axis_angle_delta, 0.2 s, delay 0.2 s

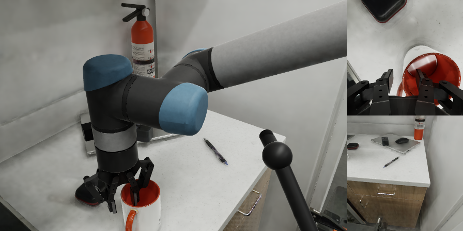R 514 277 89, 0 0 -100, -41 -91 0, 36. Camera 165 543 549, 54 -67 -51, -78 -63 0

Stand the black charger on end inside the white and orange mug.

position: 3.5 -6.4 5.0; rotation: 0.00 -0.73 0.68 14.8; gripper: 7.5
